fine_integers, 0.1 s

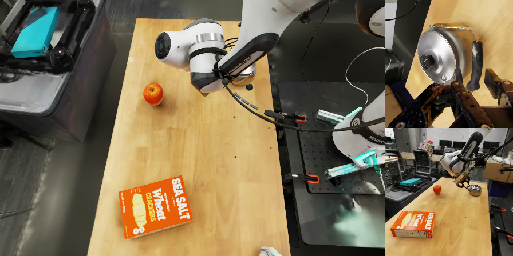R 440 -234 90, -55 -41 -73, 62 39 -68, 32. Camera 517 366 809, 3 -44 -90, -100 -6 0
43990,-23431,9050,-12684,-23440,9539,3154

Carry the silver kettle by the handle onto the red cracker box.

43864,-23661,6769,-12631,-23157,9055,3226
